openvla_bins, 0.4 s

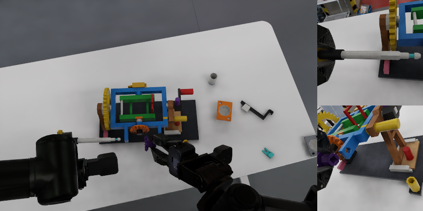R -20 116 964, -58 -20 79, 3 96 27, 22. L -266 108 960, -21 -25 95, 4 97 26, 19. Camera 1099, 0 -37 -93

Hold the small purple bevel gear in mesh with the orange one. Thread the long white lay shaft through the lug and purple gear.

128 128 128 128 128 128 25 132 126 137 128 129 128 12
